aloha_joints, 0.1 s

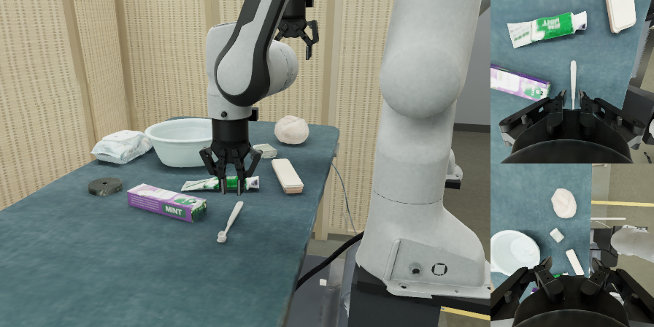R joints 0 -41 1 -154 1 112 45, 322 -245 304, -3 0 -100, -100 -1 3, 85. L joints -4 -4 -11 -164 -3 160 26, 346 165 76, 0 -1 -100, -99 -14 0, 27. Camera 31 943 433, 32 -88 -34, -94 -34 -1
[-0.063, -0.065, -0.193, -2.864, -0.056, 2.798, 0.450, 0.32, 0.001, -0.714, 0.016, -2.689, 0.013, 1.949, 0.785, 1.00]

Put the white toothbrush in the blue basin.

[-0.053, 0.027, -0.188, -2.861, -0.003, 2.887, 0.414, 0.32, 0.001, -0.714, 0.016, -2.689, 0.013, 1.949, 0.785, 1.00]
